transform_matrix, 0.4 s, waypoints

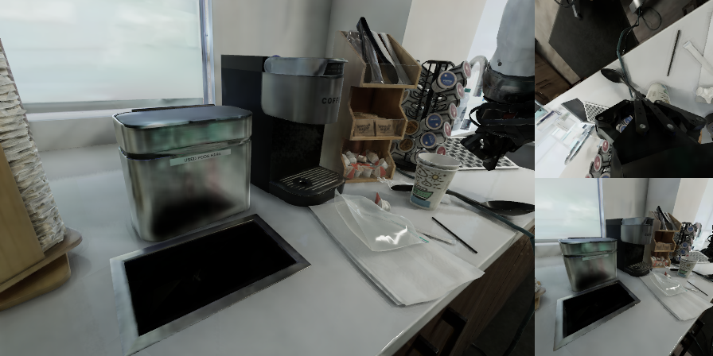R 426 -185 145, 7 -49 -87, 56 74 -37, 0. Camera 284 482 320, 73 -53 -42, -57 -82 5
matrix: -0.827 0.558 0.071 0.426 0.458 0.742 -0.490 -0.185 -0.326 -0.373 -0.869 0.145; gripper: 0.000

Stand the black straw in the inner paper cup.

matrix: -0.880 0.472 0.047 0.445 0.468 0.880 -0.082 -0.131 -0.080 -0.050 -0.996 0.118
